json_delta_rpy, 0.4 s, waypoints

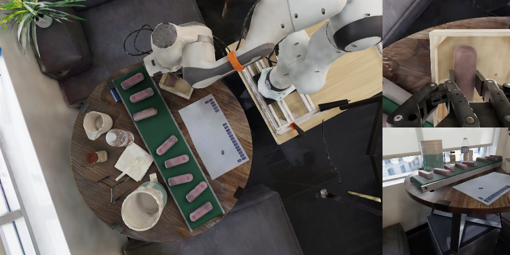R 441 -193 43, -1 -1 -100, -65 76 0, 29. Camera 510 96 963, -3 -7 -100, -89 45 0

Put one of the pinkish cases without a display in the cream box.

{"arm": {"position": {"x": -2.3, "y": 2.0, "z": -9.6}, "rotation": {"roll": 0.4, "pitch": -0.9, "yaw": 0.2}, "grip": 0.00}}
